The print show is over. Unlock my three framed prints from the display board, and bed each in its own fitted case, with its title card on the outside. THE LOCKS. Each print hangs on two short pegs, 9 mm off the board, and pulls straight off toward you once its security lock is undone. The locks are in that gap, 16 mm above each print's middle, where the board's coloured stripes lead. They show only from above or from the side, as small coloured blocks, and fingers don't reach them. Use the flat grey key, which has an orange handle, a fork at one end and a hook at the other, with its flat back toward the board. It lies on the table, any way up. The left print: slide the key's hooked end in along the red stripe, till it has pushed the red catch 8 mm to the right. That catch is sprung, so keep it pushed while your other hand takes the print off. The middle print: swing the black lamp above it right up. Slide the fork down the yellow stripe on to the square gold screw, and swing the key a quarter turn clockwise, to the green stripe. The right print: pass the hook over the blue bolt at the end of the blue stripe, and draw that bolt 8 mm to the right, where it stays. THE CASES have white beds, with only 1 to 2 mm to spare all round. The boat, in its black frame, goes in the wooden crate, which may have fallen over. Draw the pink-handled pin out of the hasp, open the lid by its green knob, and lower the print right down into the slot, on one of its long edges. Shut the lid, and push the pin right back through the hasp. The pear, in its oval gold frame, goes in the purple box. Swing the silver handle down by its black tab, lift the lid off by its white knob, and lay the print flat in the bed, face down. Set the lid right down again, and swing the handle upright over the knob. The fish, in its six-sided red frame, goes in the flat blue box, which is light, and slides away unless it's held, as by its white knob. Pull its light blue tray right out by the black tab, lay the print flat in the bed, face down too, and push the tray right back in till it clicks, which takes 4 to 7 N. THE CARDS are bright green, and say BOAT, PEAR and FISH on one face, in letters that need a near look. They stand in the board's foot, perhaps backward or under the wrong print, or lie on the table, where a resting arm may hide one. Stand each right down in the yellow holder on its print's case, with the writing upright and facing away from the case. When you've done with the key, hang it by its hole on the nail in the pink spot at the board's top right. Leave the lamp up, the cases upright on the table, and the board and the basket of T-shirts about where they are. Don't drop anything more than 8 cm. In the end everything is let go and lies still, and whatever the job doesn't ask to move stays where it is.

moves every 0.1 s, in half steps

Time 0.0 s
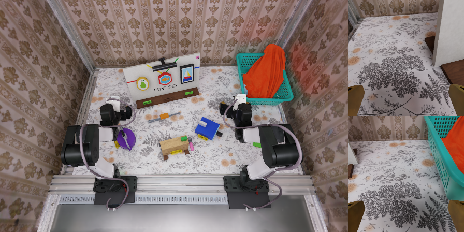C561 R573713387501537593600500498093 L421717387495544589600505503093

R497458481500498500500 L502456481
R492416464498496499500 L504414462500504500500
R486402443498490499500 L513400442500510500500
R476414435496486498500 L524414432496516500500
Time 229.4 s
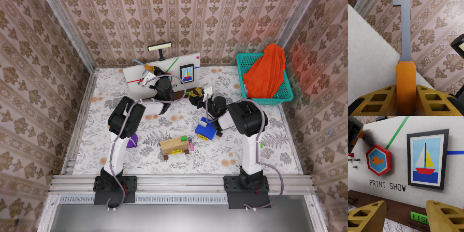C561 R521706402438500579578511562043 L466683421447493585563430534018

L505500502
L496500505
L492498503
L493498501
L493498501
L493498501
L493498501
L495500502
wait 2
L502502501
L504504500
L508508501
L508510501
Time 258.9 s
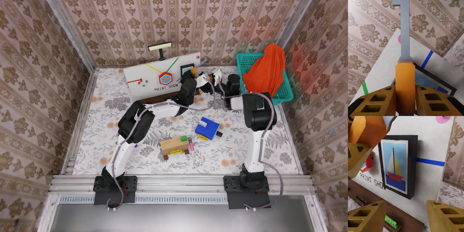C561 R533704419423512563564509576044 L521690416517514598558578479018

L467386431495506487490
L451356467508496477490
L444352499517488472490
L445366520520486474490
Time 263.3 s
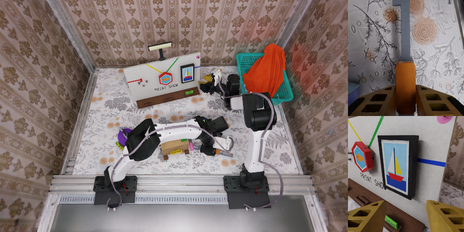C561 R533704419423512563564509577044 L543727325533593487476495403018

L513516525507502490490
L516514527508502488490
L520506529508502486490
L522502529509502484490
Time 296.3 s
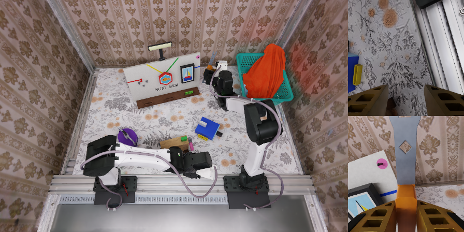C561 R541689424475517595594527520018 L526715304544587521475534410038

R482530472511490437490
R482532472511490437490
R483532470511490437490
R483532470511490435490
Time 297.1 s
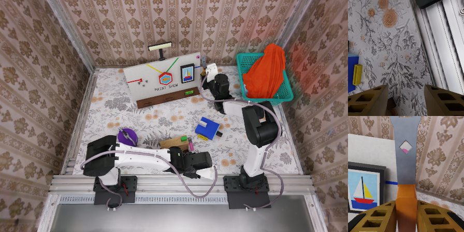C561 R537689420474516595595485529018 L526715304544587521475534410038

R495538511496500489490
R491540516495500491490
R489544530492500492490
R485554539492500492490
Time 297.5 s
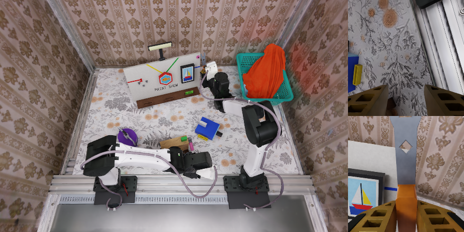C561 R536686422474513596595484528018 L526715304544587521475534410038

R484564541489500491490
R487574534487500490490
R490574528487500490490
R494572519485500489490
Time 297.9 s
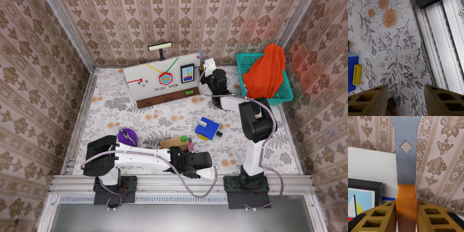C561 R535686427474512596595484528018 L526715304544587521475534410038

R495574517484500491490
R494574519484500491490
R494578519484500491490
R494582519483500490490
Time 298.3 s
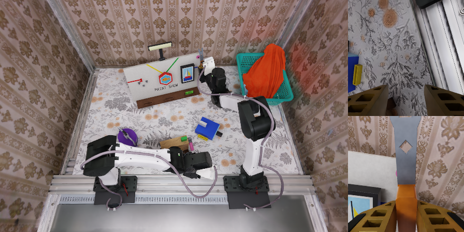C561 R534686429474511596595484528018 L526715304544587521475534410038

R496582520483500490490
R496580520483500490490
R496580514483500490490
R496582509481500489490
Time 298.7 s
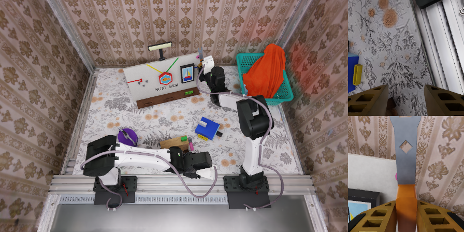C561 R533686431474510596595484528018 L526715304544587521475534410038

R498584505481500489490
R499584506481500489490
R499584506481500489490
R499584506481500489490
R500578504483500490490
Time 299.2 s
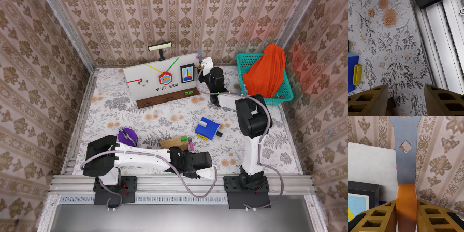C561 R533692432474514595594483528018 L526715304544587521475534410038

R502552501486500492490
R500520500495500496490
hold
R500492500
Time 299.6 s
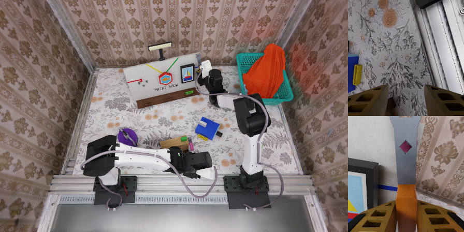C561 R533697432474520594594482530018 L526715304544587521475534410038

R500492500
R500492500
R502492501
R502492501
R500492500
R500492500
R500492500
R500492500
R500494500
R500496500
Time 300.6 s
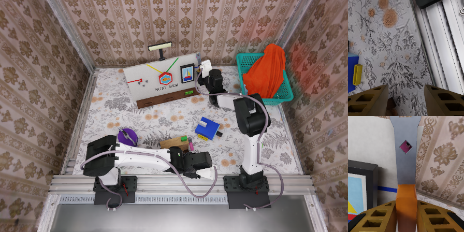C561 R533697432474519595594481529018 L526715304544587521475534410038

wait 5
R502500501
R503500503
R500502509
R496504514
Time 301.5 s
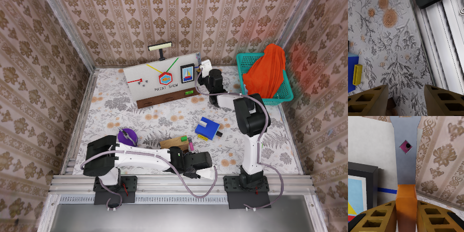C561 R533696432474518595594481529018 L526715304544587521475534410038

R494506519
R492508523
R495514517
R495516511
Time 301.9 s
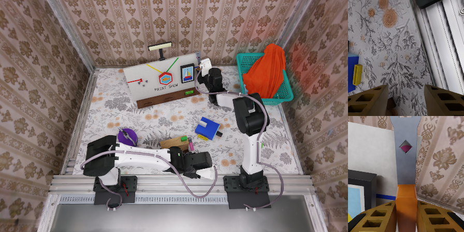C561 R533695434474517595594482529018 L526715304544587521475534410038

R495516511
R496516509
R496516509
R496516509
R496518509
R498518504
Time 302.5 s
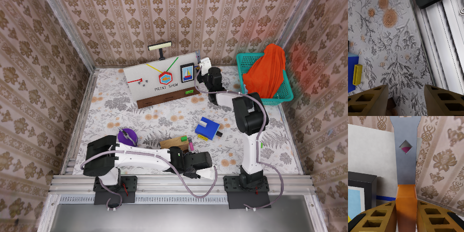C561 R532694435474516595594482529018 L526715304544587521475534410038

R498520499
R499520497
R499520497
R499520497
R499518497
R499518497
R497522503
R497524507
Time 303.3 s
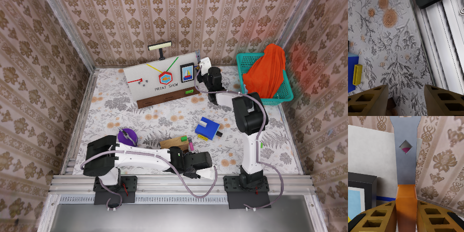C561 R532694436474515595594482528018 L526715304544587521475534410038

R497524507
R499524502494500499490
R501524498492500499490
R501524498493500497490
R501524498493500497490
R499524497493500497490
R502524496492500499490
R502524496492500499490
R502524496493500497490
R502524496493500497490
R502522496493500497490
R502524496492500499490
R500524496492500499490
R500524496493500497490
R503520488493500497490
R505518483493500497490
R507518479492500499490
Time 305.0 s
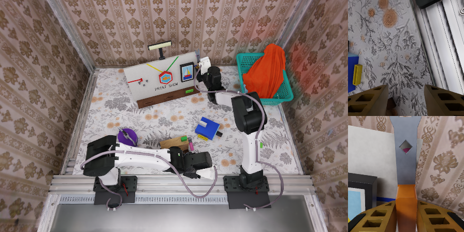C561 R532695437474515595594482528018 L526715304544587521475534410038

R508516473492500499490
R509508469495500498490
R509488471
R507468475
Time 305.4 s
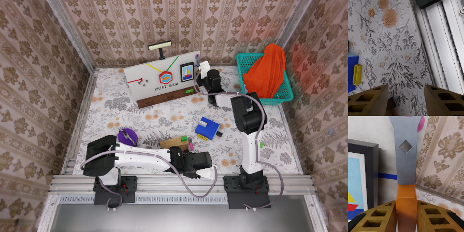C561 R533703434475523594594481530018 L526715304544587521475534410038

R506452481509500504490
R505444485511500505490
R506440487513500506490
R504438486514500504490
R504438486514500504490
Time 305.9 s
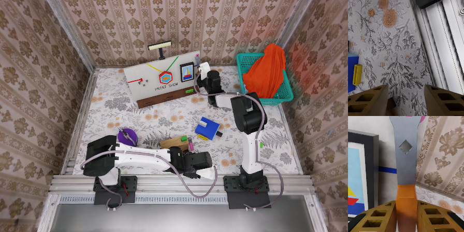C561 R533704433475525593594481530018 L526715304544587521475534410038

R504438486514500504490
R504432491514500504490
R501426498517500505490
R499434502515500505490
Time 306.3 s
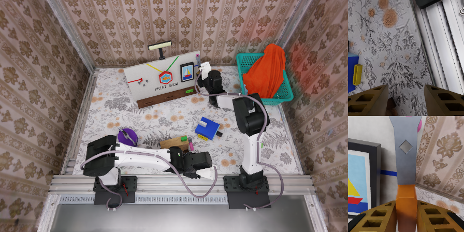C561 R533700431475523594594481530018 L526715304544587521475534410038

R499462502511500505490
R498486504505500502490
hold
hold
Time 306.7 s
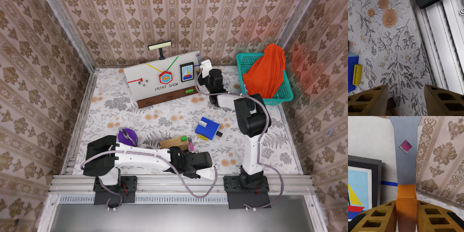C561 R533696431474520595594481529018 L526715304544587521475534410038

hold
hold
R499504502
R499506502
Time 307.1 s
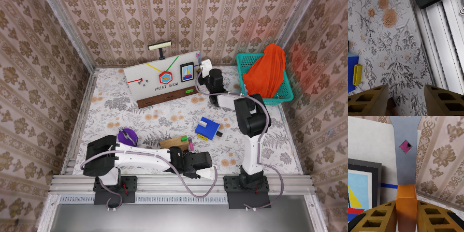C561 R533695432474519595594481529018 L526715304544587521475534410038

R499508502
R499508502
R499508502
R500510504
R501510507
R499512513
R495514515
R495514517
R494514519
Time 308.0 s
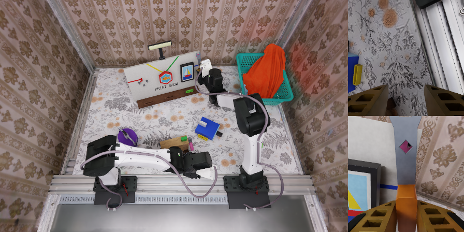C561 R533696433474518595594481529018 L526715304544587521475534410038

R493514521
R495512517
R496512514
R499512508
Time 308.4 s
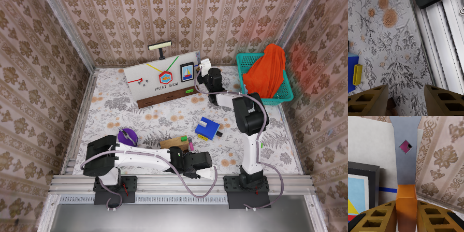C561 R532696434474518595594481529018 L526715304544587521475534410038

R499512508
R499512508
R499512508
R499512506
R498510504
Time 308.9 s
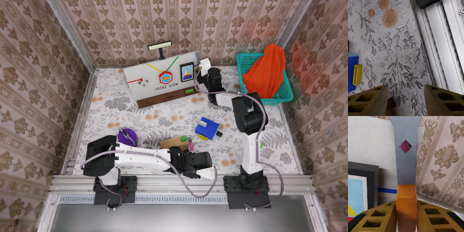C561 R532697435474518595594481529018 L526715304544587521475534410038

R499506502
R500504500
R500504500
R501506498
R501506498
R501506498
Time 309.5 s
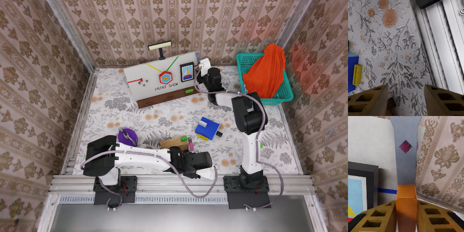C561 R532697435474518595594481529018 L526715304544587521475534410038

R501504498
hold
hold
hold
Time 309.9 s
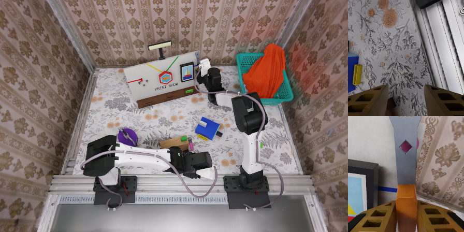C561 R532698435474519595594481529018 L526715304544587521475534410038

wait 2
R500502504
R498506510
R498506510
R499506508
R500504504
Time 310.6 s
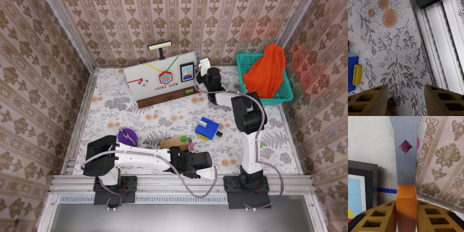C561 R532698436474519595594481529018 L526715304544587521475534410038

R500504504
R498504504
R498504504
R498504504
R499504502
R500504500
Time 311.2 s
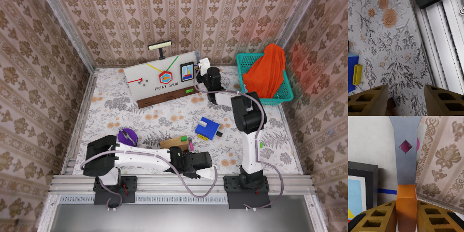C561 R532697436474518595594482529018 L526715304544587521475534410038

R500506500
R500506500
R500504500
R500504500
R500504500
R501502492
R504500486
R504500480
R507498475
R509496471
R508488466
R509472471
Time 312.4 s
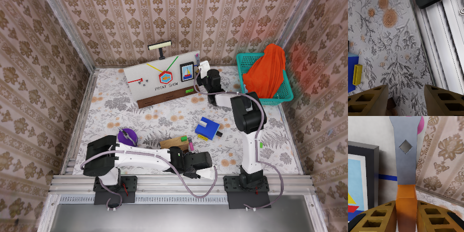C561 R532703434475523594594481530018 L526715304544587521475534410038

R506460476505500502490
R504448482510500502490
R503444484512500503490
R503444484512500503490
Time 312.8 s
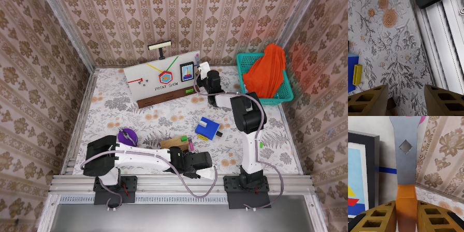C561 R533704434475524594594481530018 L526715304544587521475534410038

R503444484512500503490
R502442486512500503490
R501442494512500503490
R499456497509500504490
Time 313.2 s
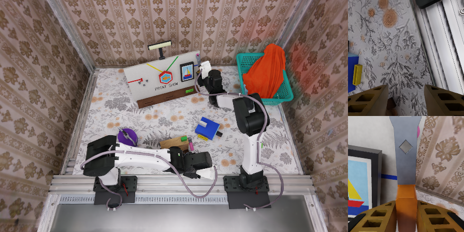C561 R533698432474521594594481529018 L526715304544587521475534410038

R498480499505500502490
hold
R500508500
R500508500
R500510500
R500508500
R500508500
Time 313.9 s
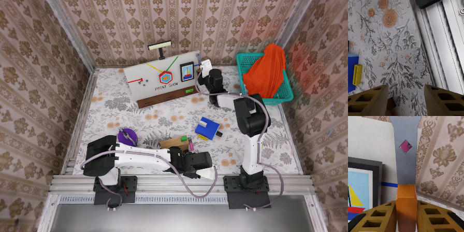C561 R533696432474519595594481529018 L526715304544587521475534410038

R500508500
R500508500
R499508502
R499508502
R500506504
R501504507
R500506511
R495508515498500499490
R495510522
R492512527
R494512524
R495512517
